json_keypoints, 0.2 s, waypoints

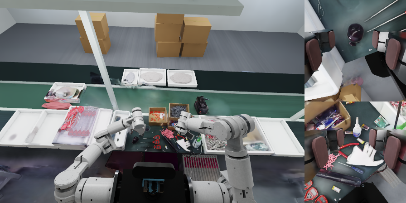R 513 -311 167, 39 -32 -86, -65 -76 -1, 65. L 490 160 120, 6 10 -99, -45 -88 -11, 91. Camera -80 15 1358, 62 0 -78, 3 -100 2
{"right": {"points": [465.7, -273.2, 270.2, 540.5, -278.9, 167.3, 485.0, -343.9, 166.1]}, "left": {"points": [482.5, 148.6, 239.1, 464.4, 111.1, 113.6, 514.8, 209.6, 126.2]}}

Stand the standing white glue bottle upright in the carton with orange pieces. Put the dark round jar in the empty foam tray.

{"right": {"points": [471.4, -283.7, 235.1, 545.2, -289.7, 131.5, 490.4, -354.9, 131.2]}, "left": {"points": [482.2, 147.2, 239.5, 464.0, 109.1, 114.2, 514.6, 207.2, 126.2]}}
